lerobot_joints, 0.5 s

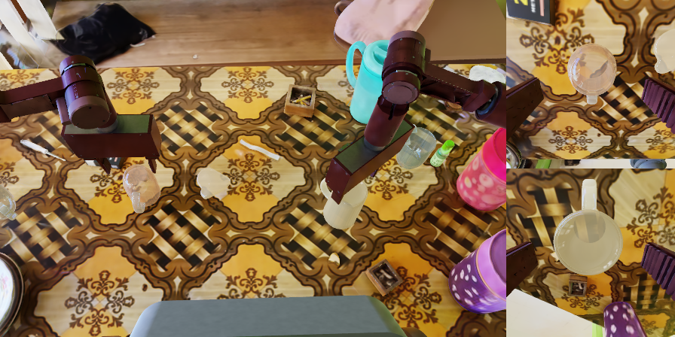R joints -3 58 11 -104 90 100 36, 398 -212 154, 0 0 -100, 60 -80 0, 92. L joints -14 54 11 -107 -100 84 -69, 462 258 135, 1 0 -100, -1 -100 0, 91. Camera 23 8 898, 49 -2 -87, -3 -100 0
{"right_j1.pos": -2.6, "right_j2.pos": 58.1, "right_j3.pos": 11.2, "right_j4.pos": -104.4, "right_j5.pos": 90.5, "right_j6.pos": 99.9, "right_j7.pos": 35.8, "right_grip.pos": 100, "left_j1.pos": -13.8, "left_j2.pos": 54.3, "left_j3.pos": 10.7, "left_j4.pos": -106.8, "left_j5.pos": -99.7, "left_j6.pos": 84.0, "left_j7.pos": -68.9, "left_grip.pos": 99}

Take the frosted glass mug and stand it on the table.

{"right_j1.pos": -5.0, "right_j2.pos": 57.9, "right_j3.pos": 9.8, "right_j4.pos": -104.5, "right_j5.pos": 88.3, "right_j6.pos": 97.5, "right_j7.pos": 35.3, "right_grip.pos": 100, "left_j1.pos": -13.8, "left_j2.pos": 54.3, "left_j3.pos": 10.7, "left_j4.pos": -106.8, "left_j5.pos": -99.7, "left_j6.pos": 84.0, "left_j7.pos": -68.9, "left_grip.pos": 100}
